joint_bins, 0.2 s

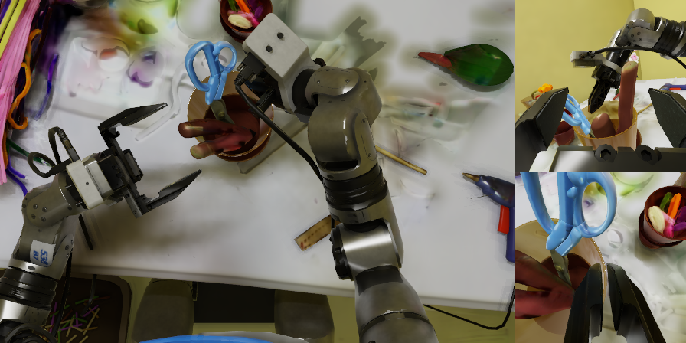R joints -51 -8 7 1 -27 69 68, 346 -31 117, 36 58 -73, 78 -62 -10, 6. L joints -8 40 -15 -1 -38 -31 -46, 250 60 185, 40 -88 25, -87 -45 -21, 80. Camera 147 -2 704, 13 -6 -99, -1 -100 6

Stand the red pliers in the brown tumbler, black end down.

128 128 128 128 128 128 128 0 128 129 128 128 128 128 128 248
